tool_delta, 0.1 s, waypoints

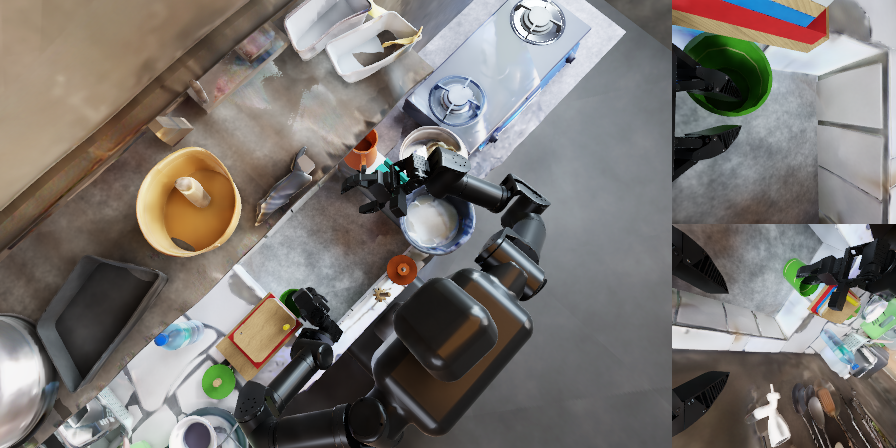R 32 1126 280, -81 53 -26, -59 -70 41, 94. L -114 1407 5, -38 82 43, 75 1 66, 34. Camera 1472, 0 98 19, 100 0 0

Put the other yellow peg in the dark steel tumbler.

R500499500500500500500 L500500500499500500502
